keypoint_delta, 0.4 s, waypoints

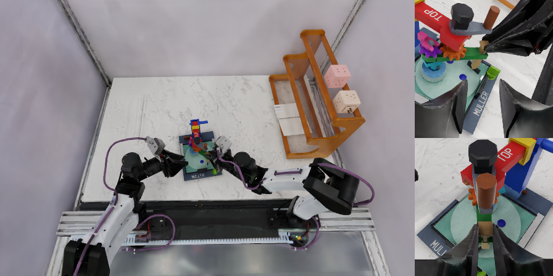R -3 831 404, -74 19 64, 65 -1 76, 15. L -106 802 367, 85 9 51, 51 -32 -80, 36. Camera 953, -1 87 50, 100 1 0

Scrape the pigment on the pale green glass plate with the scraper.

R504502494509503508488504486 L500500500502499496498501504
